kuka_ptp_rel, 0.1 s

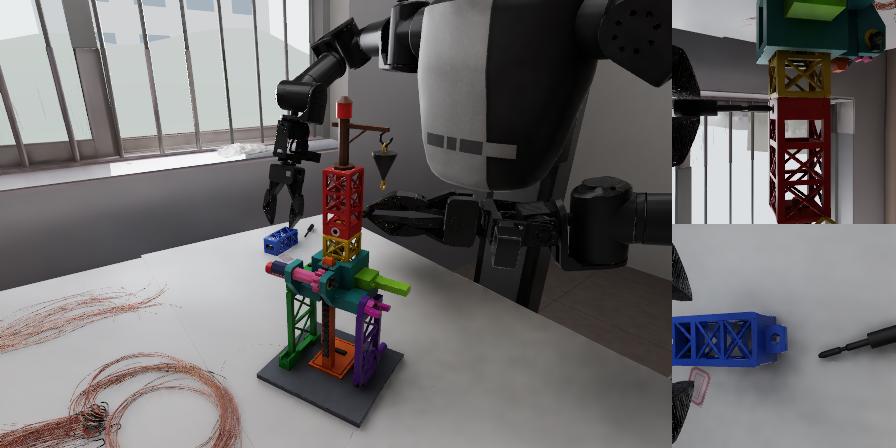R joints 84 -67 -57 -128 114 -51 -2, 219 -450 71, 24 10 -97, -38 93 0, 60. L joints 10 59 -57 -138 108 -21 -11, 282 -16 250, 66 -75 0, -1 -1 100, 12. Camera 712 435 479, -57 -73 -38, -79 61 1

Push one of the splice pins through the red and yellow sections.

R: GRIP(61.1)
L: PTP_REL {A1 -0.18, A2 0.13, A3 0.23, A4 0.01, A5 0.36, A6 0.16, A7 -0.06}
L: GRIP(0.0)
